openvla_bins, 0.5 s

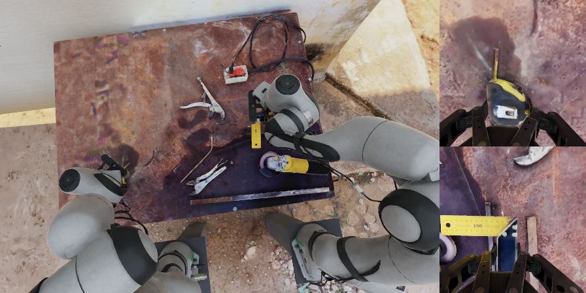R 198 -122 1045, 0 16 99, -2 -99 16, 39. L -442 159 1059, 0 17 99, 79 60 -11, 68. Camera 1086, 0 -16 -99

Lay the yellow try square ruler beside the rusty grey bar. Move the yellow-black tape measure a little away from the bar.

127 127 128 127 128 129 0 127 127 129 129 126 128 255
